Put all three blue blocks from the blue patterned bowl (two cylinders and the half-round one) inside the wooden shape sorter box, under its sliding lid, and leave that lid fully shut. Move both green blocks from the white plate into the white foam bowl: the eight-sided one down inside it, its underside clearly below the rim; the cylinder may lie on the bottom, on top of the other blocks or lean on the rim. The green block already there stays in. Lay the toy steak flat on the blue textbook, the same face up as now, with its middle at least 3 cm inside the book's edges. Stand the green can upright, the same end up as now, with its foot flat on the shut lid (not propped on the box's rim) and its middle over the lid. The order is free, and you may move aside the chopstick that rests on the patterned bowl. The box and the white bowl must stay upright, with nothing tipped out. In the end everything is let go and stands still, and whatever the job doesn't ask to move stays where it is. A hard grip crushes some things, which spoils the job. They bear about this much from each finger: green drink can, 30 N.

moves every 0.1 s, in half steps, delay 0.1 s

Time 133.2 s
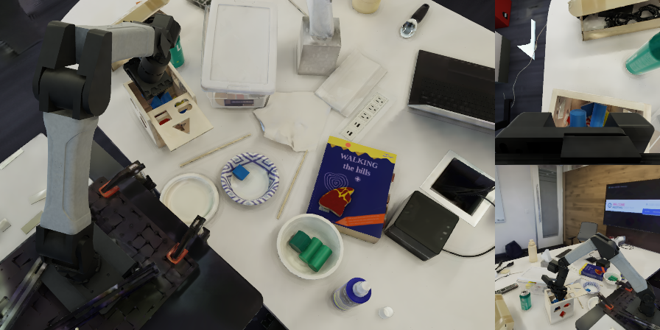C563 R432707403458587525571514569025

R502492509504506505490
R499492506504504505490
R497492503
R495494504
R496494501
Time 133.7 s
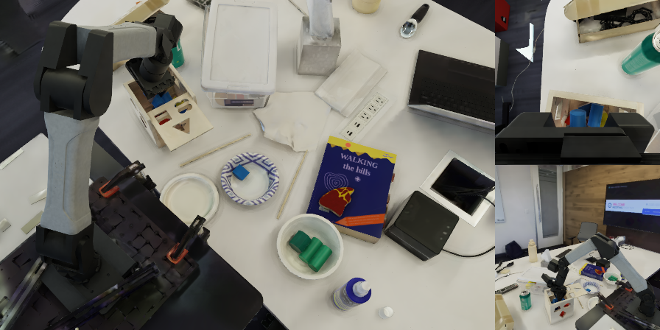C563 R433707404458586528572513568025

R497496500
R499496498
R499496498
R499496498
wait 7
R500496500
R501496502
R501496502
R501496502
R503520503
R503544507
R503542507
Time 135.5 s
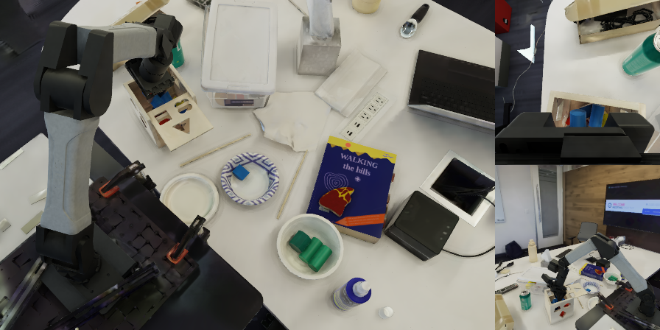C563 R432707404457586528572514568025

R504540505
R500542497
R499542493494500502490
R501542492493500501515
R500542490493500501515
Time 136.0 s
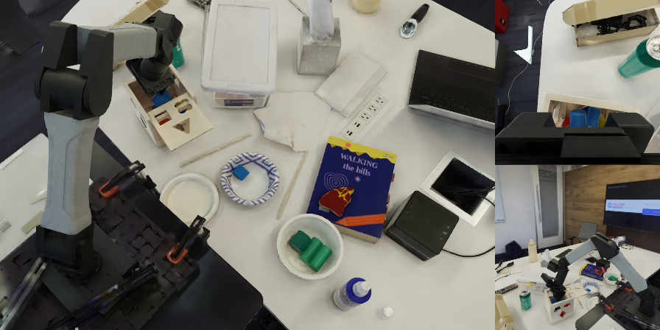C563 R433707406458585531572511568026

R500538490493500501512
R499526493
R500512497
hold
R503498503
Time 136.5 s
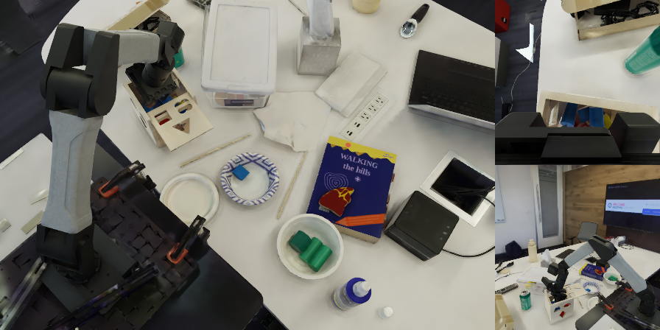C563 R433712405457586528572514568039

R500476490497500500500
R496452480494500502500
R491410461491496502500
R486370445488494502500
R511338431499488498500
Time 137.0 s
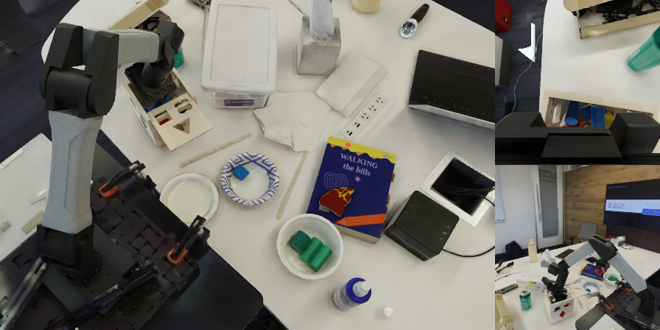C563 R432710402456586525572517568039

R535330423506482495500
R582378405509478492500
R615432391508476491500
R629488380502476493512
R628512378499476493512
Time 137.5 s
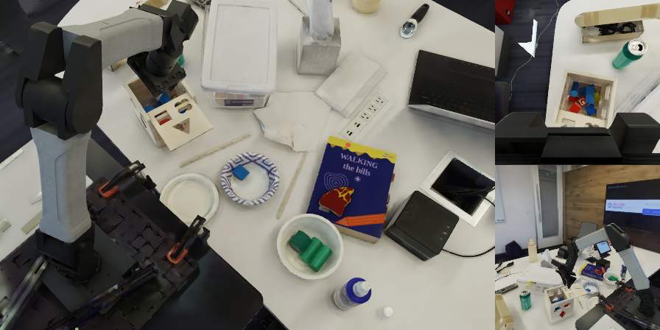C563 R447689391460587529568507573042

R619520390502474493507
R617528400504472492500
R618546407501474492500
R615570407497476493500
R615588419497482493500
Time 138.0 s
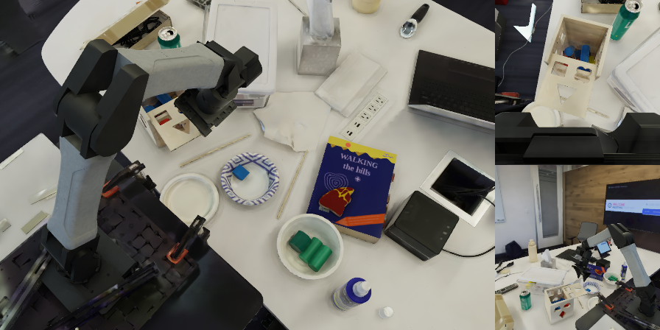C563 R475696372462588529563501578052

R618592435500486490500
R592590467502492490500
R566590490502496490500
R533578502499496493500
R513564507497496497500
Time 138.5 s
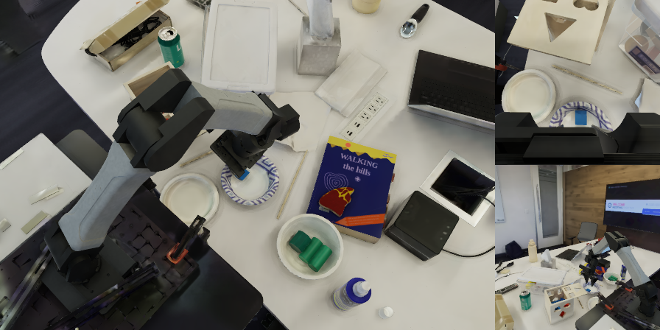C563 R490718359460588527562505578052

R513532510499496496500
R519508513501496492500
R521492516502496490500
R523488515502496490500
R520488515501496492500
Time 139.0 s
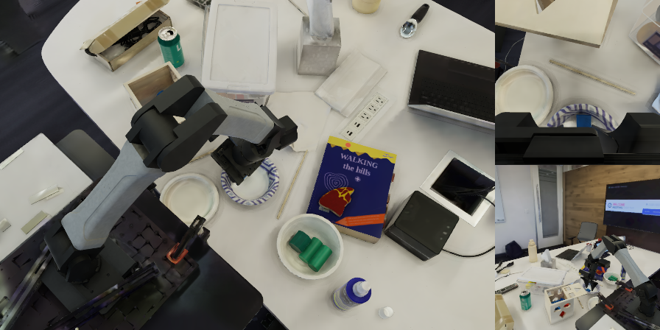C563 R489725358458587525562507578052

R519488513501496492500
R514490511501496494500
R505494503
hold
R496498495
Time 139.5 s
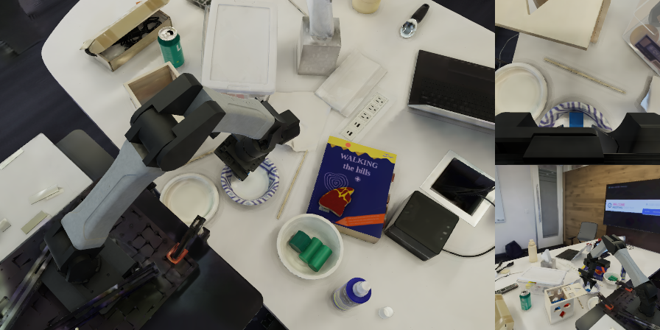C563 R492724360461588526561503580052

R496500495
R496500495
R495500497
R495500497
R497500497
R496500495
R495500497
R496500498
R496500498
R497500497
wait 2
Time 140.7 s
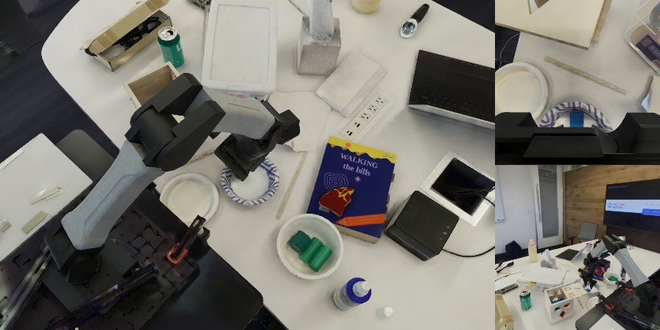C563 R492724360461589525560504580052

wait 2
R498510501503500497500
R498518501505502496500
R498518501
R497522500505502496500
R501524504506502495500
R502526506508502494500
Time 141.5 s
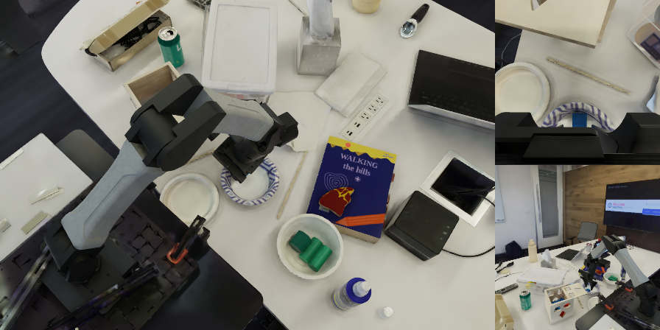C563 R491725359460588525560505580052

R501528504508504494500
R501528504508504494500
R501528507508504494500
R503522507509504495500
R503518507507504497500
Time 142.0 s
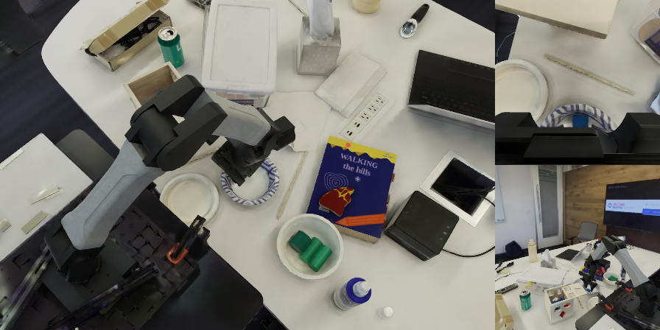C563 R491728359463589526560502580052

R501514507506502498500
R497514505
R495514504
R497514503
R495512504
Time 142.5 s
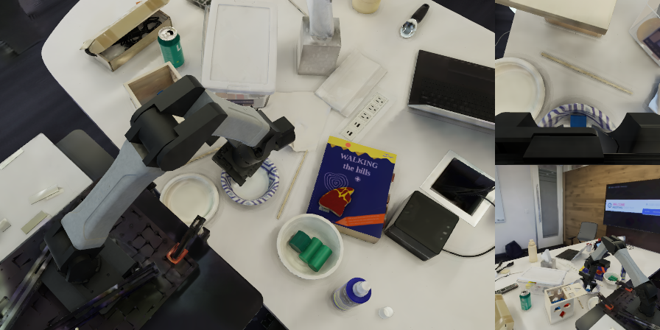C563 R491729359464589528560500580052

R497508505
R498502504
R498498504
hold
hold
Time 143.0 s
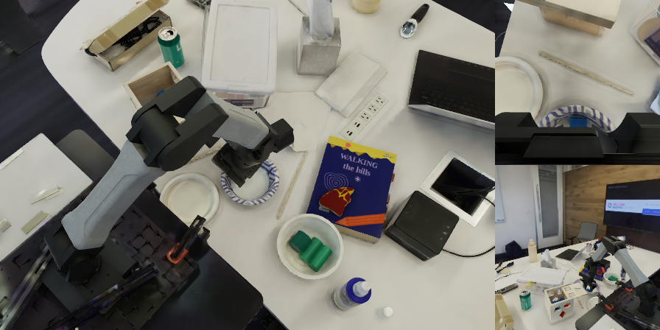C563 R491731360464589529560498580052

hold
hold
R500498500500502500465
R500498500500500500465
R500498500500500500478
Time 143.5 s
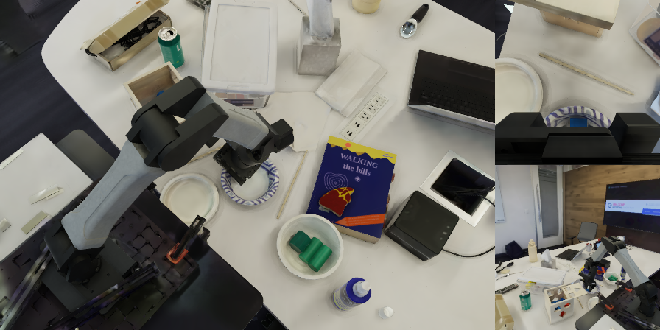C563 R491731360464589529561499579032

R503498500500500500492
R503498500500500500492
R503498500500500500492
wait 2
R497474497498500501490
R491450492495500504490
R482408484492502506490
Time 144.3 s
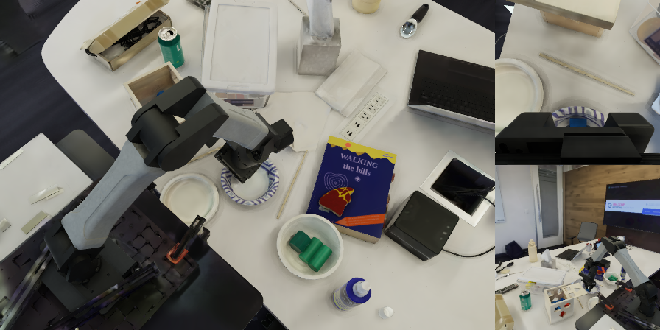C563 R490731360464588529561499579026

R474366477489504509490
R469326487487510506490
R462310495484516500490
R437328515480520498490
R415350535479522496490
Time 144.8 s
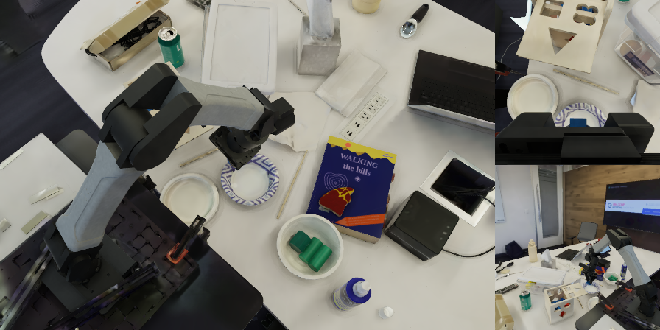C563 R487707360464589529566503575025

R392386554476520496490
R384410563475522495490
R382436570477522493490
R385450578478524489490
R392466586483522488490
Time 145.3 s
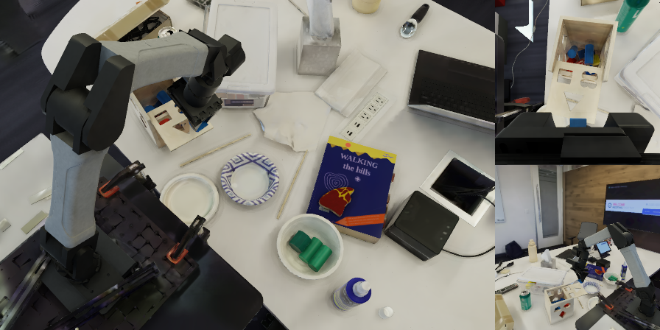C563 R463692375465591520569511571025

R395478593484522487490
R403510597487518490490
R408546596485514491490
R431574577487510493490
R455582568492506491490
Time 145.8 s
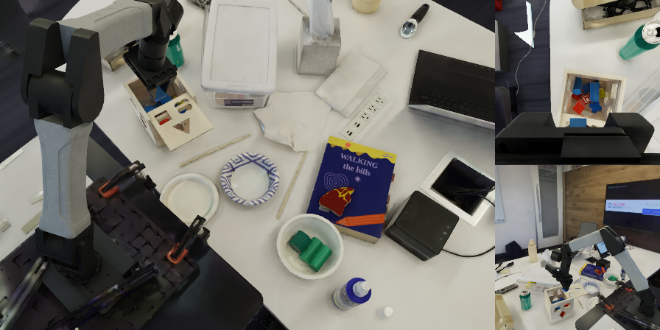C563 R438692396467593515571514569025

R488572546497504490490
R512564534500502490490
R525536524504502489490
R523516522505502491490
R522500521507502489490
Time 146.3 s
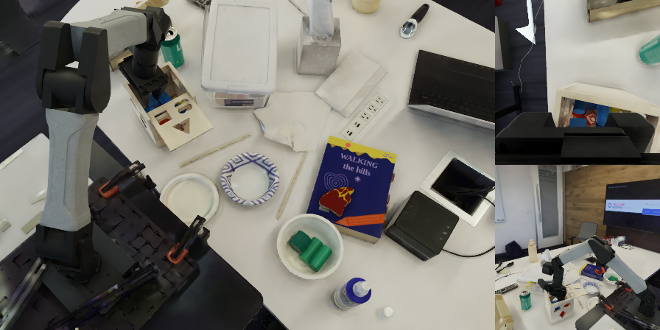C563 R431707400467594508571519568025

R521496519507502489490
R522496518505502491490
R521496516505502491490
R518498516505502491490
R515500509502502493490
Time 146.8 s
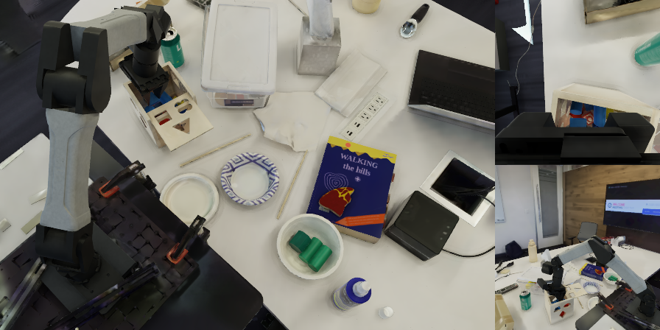C563 R432706402469594510571516568025

R508502501
R504502499
hold
R499504498
hold
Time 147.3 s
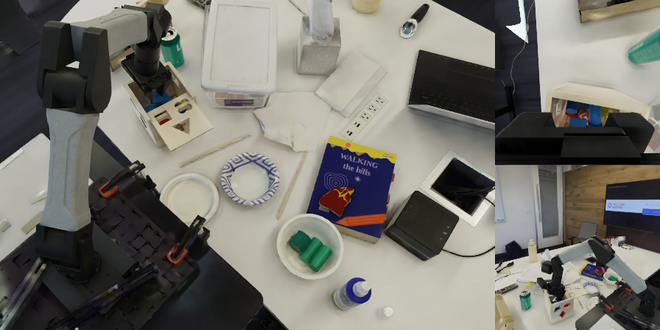C563 R434706403472595511572513568025

hold
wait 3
R501522502
R502546506
R502544506
R504530505
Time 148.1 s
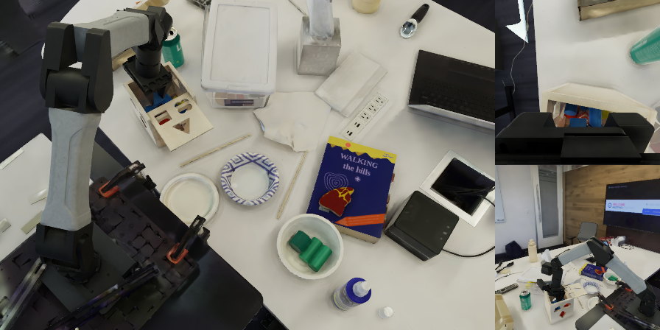C563 R434710403471595510572514568025

R502508506
R503496510
R505494509506500501515
R503494507504500499515
R502494506503500500512
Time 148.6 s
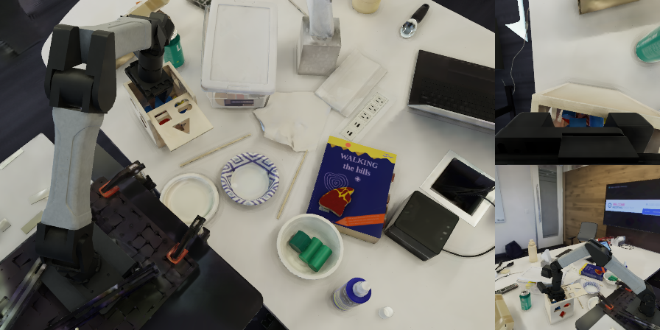C563 R434713403471595510572515567035

R501494504
R500494503
R500494503
R500494503
R498470491498498501500
R495446481496498501500
R491406466494500502500
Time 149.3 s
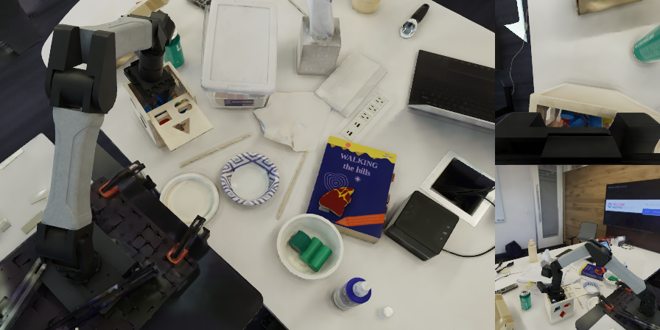C563 R435713403471595510572515567039

R489364455493504501500
R502338458504518499500
R513336456512532496500
R542390437513560494500
R568448422512584496500
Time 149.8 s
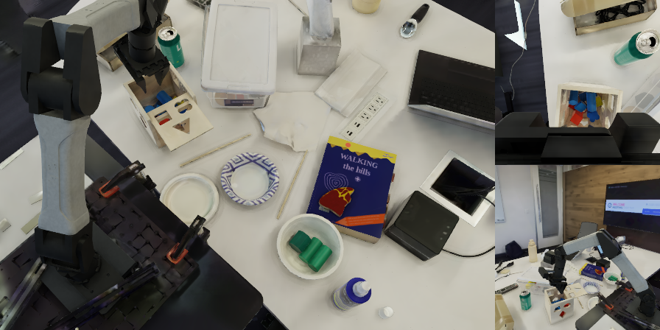C563 R436689401474594520578509562039

R582498410508600494500
R586518412506606492500
R579516423508608488500
R574508432511608486500
R573506435512608483500
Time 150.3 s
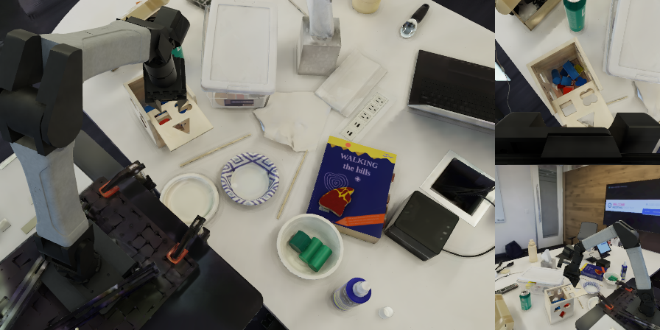C563 R451688380494595531600505506039

R575510431509608482500
R574518427505604483500
R573524422503602485500
R567532424501592486500
R563536428500582487500
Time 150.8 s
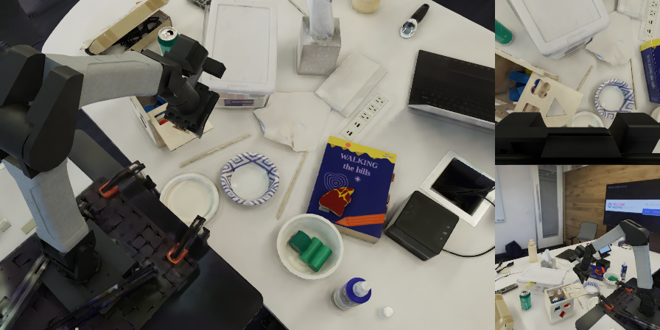C563 R466692366522594527584496446039

R545542448500568490500
R527552463498556494500
R490556490494540499500
R460562504488528504500
R439548524487516506500
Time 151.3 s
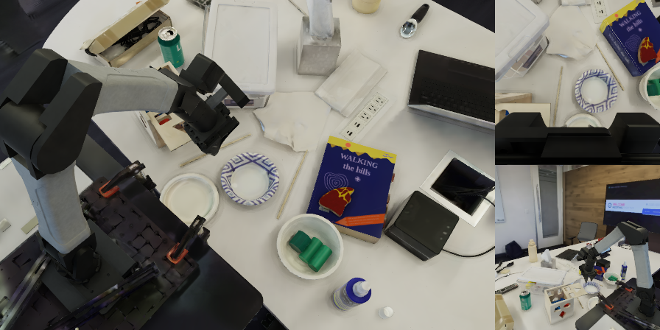C563 R475698359535592516557492418039

R430528547489508506500
R433510560493504503500
R437506559493506503500
R435508556491506505500
R432510556491504505500
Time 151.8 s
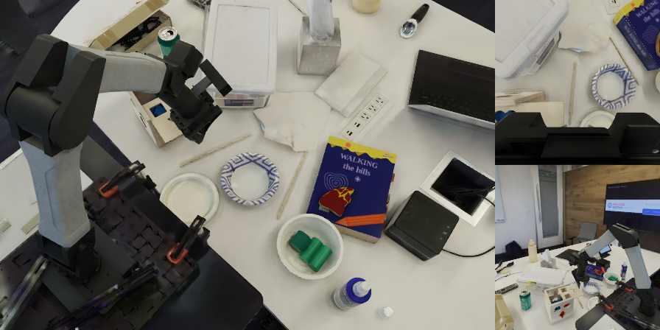C563 R464701371535593513556491417039

R437510562494500505500
R442510565497496503500
R458510540
R473510514
R484512493493504503500
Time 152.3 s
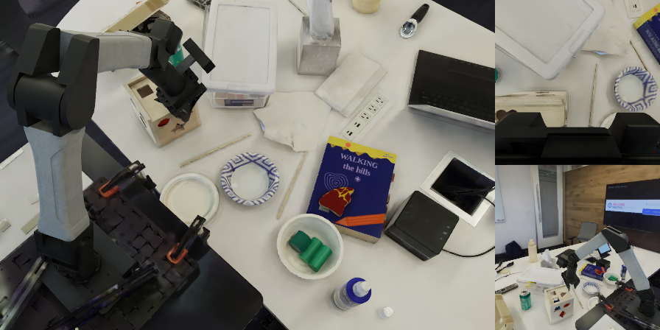C563 R455701386534593516558492419039

R486512489493502503500
R487512487493502503500
R487512487493502503500
R487512487493500503500
R488512489493500503500
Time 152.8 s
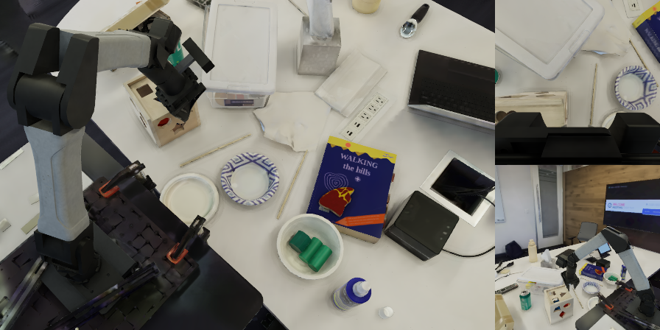C563 R455701386535593515557492418039

R490508490494498502500
R494502492
R497498497
hold
hold
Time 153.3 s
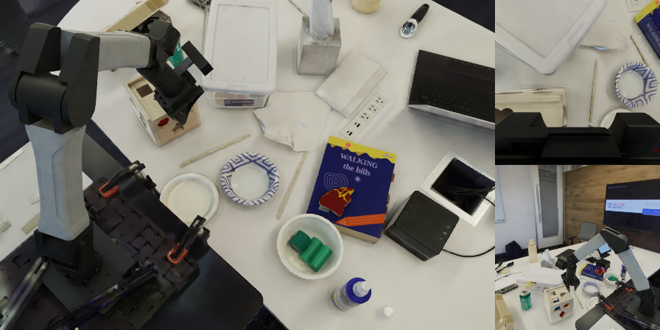C563 R454703384534593512557490418039

hold
R504478486497498500500
R507458471494498502500
R517422461494496499500
R527388457499492498500
R521374529518476488534
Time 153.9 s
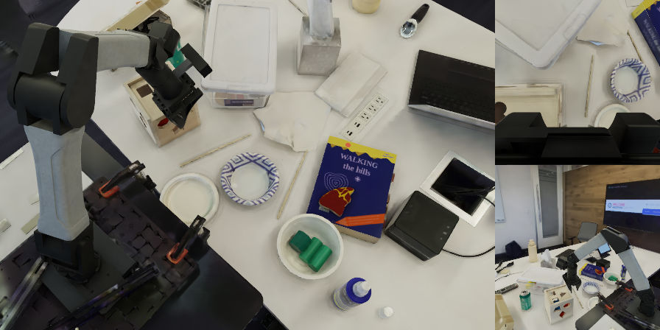C563 R453700380532594507558486420039

R509382596534460478534
R482412652544442472522
R461438674550432470500
R454454674556428470500
R460462672558426473500
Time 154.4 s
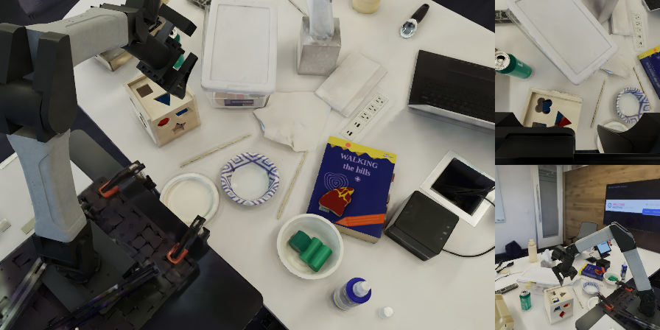C563 R450685397536587532577492436074

R458474663559426478500
R453492652555428481500
R447516638547432488500
R443532629539434491500
R452556622530446496500
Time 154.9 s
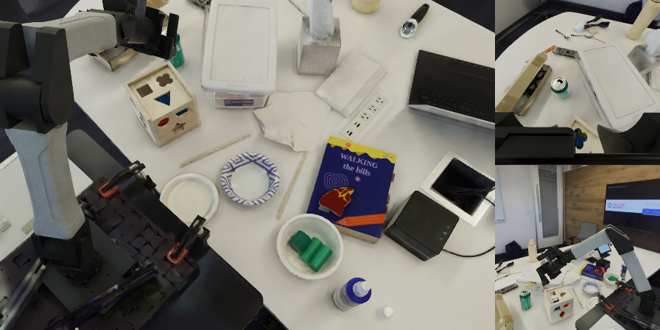C563 R442683424523569568595498470074

R466564623526458497500
R488562615522476498500
R501562600516488497500
R504548581513494497500
R504538571513494497500
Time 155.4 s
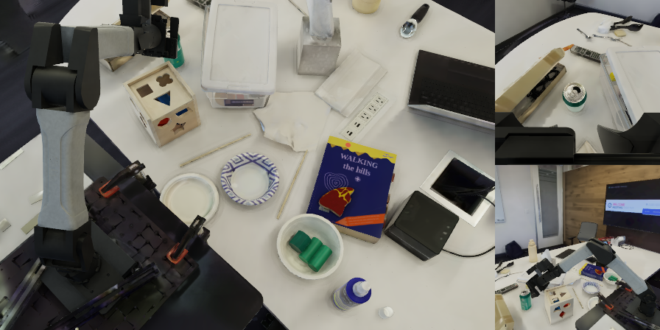C563 R438701441511566575599500486074

R502516550512494498500
R499500534510494497500
R496490521509494498500
R497488518509494498500
R497492515509494498500
